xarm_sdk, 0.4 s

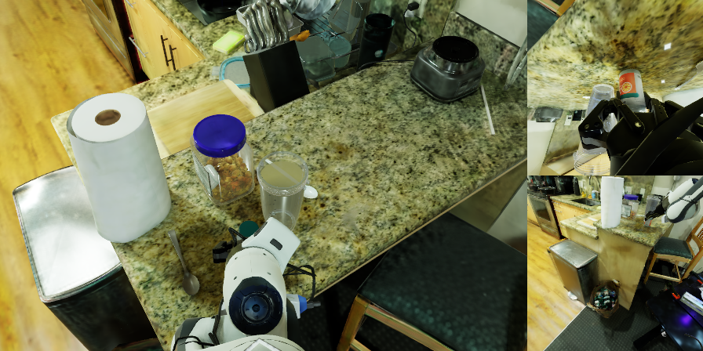R 620 10 54, 72 1 -70, -2 100 0, 51. Camera 155 9 824, 64 -4 -77, -7 -100 -1
arm.set_servo_cartesian([620.2, 9.7, 54.4, -179.9, 45.9, -178.9])
arm.set_gripper_position(495)

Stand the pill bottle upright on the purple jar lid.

arm.set_servo_cartesian([618.6, 11.6, 54.6, -179.9, 45.9, -178.8])
arm.set_gripper_position(257)
